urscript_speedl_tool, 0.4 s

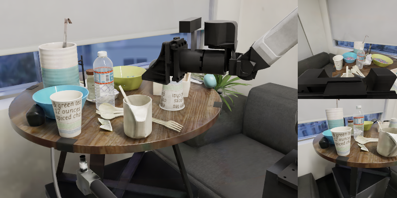R 3 227 761, -91 4 42, 42 0 91, 46. Camera 405, 0 36 93, 100 0 0

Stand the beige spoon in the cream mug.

speedl(in_tool([0.053, 0.000, -0.061, 0.00, -0.57, 0.00]), a=5)
rq_move(97)
